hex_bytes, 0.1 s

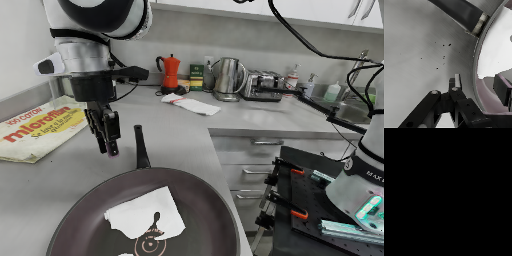R -165 250 346, 19 97 -18, 68 -26 -69, 46. Camera 805, 4 45 89, 100 -9 0

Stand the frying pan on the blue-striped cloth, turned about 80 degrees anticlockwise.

8008008008008008007A6
